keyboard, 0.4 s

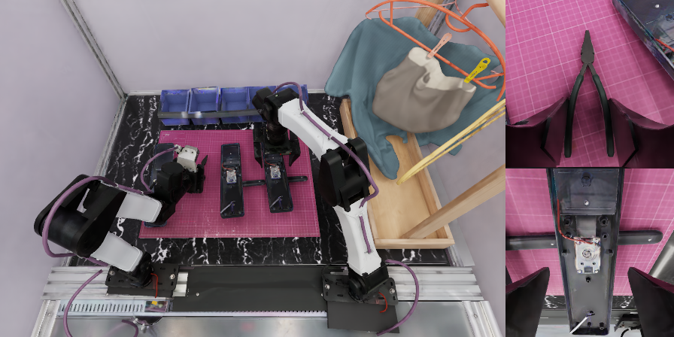R 65 761 472, 1 100 8, 100 -1 6, 86. L -202 824 462, 26 47 84, 96 1 -29, 47. Camera 857, -1 86 51, 100 1 0

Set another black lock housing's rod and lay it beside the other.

R> f1 L> d1 s1 x46
